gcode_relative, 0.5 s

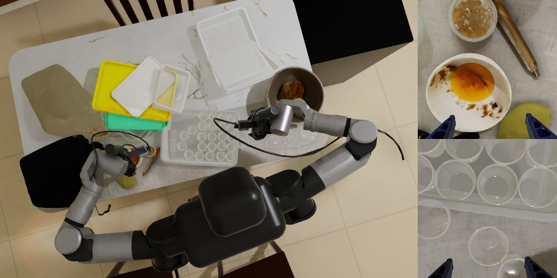R 267 -229 100, 10 36 -93, 96 -27 0, 59. L 312 305 125, 1 -9 -100, -100 -9 0, 59. Camera 185 -8 1410, 8 -3 -100, -36 -93 0

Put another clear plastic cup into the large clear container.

T1 G91 G1 X0.5 Y0.7 Z-51.2 A0.0 B0.0 C0.2 S59.7
T2 G91 G1 X0.0 Y0.0 Z0.0 A0.0 B0.0 C0.0 S59.8
